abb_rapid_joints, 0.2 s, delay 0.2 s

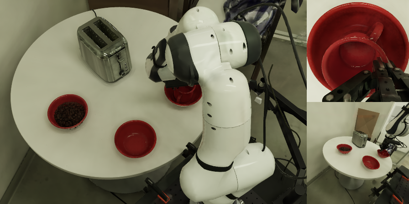R joints -24 24 -7 -135 6 159 0, 435 -263 73, 0 0 -100, 58 81 0, 5. Camera -110 361 1295, 39 -35 -85, -68 -73 -1
MoveAbsJ [-23.7,23.8,-6.7,-134.6,6.0,158.8,0.3], vmax, fine, tool0;
g_MoveTo 4.8;

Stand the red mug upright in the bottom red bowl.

MoveAbsJ [-23.8,23.6,-6.8,-134.8,6.0,158.8,0.2], vmax, fine, tool0;
g_MoveTo 40.6;
